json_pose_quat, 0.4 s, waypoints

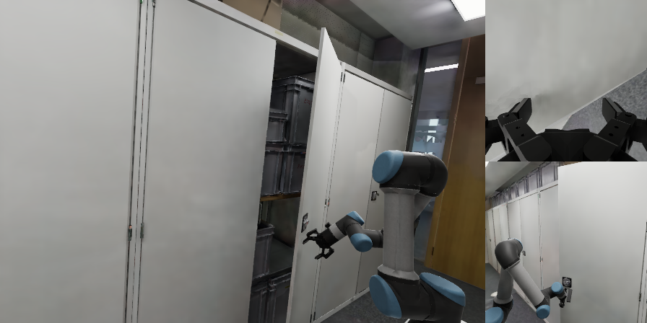R 529 -28 108, 57 36 -74, -63 -38 -67, 85. Camera -177 979 644, 80 -59 -9, -59 -81 9
{"arm": {"position": [0.529, -0.028, 0.108], "rotation": [0.317, -0.813, 0.457, -0.172], "gripper": 0.085}}

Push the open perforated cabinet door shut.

{"arm": {"position": [0.556, -0.017, 0.109], "rotation": [0.318, -0.817, 0.448, -0.173]}}
